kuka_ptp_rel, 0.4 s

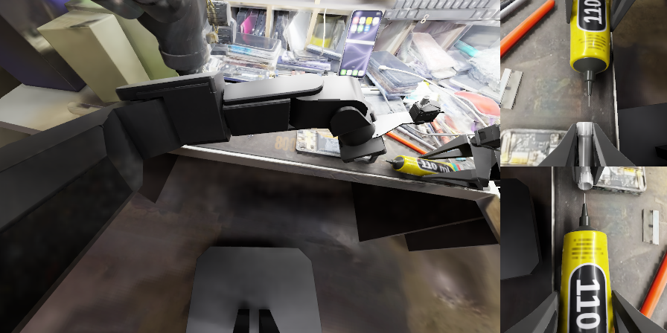R joints -22 93 40 -111 -45 47 12, 401 -347 22, 28 53 -80, 96 -19 21, 42. L joints 65 1 -82 91 67 -10 -56, 425 -232 21, -10 -67 -74, -99 14 1, 13. Torso joints 80. Base. Camera 219 25 324, 51 0 -86, 2 -100 0

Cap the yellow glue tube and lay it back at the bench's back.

R: GRIP(0.0)
L: PTP_REL {A1 0.13, A2 0.13, A3 -0.18, A4 0.41, A5 -0.01, A6 0.06, A7 0.00}
L: GRIP(0.0)
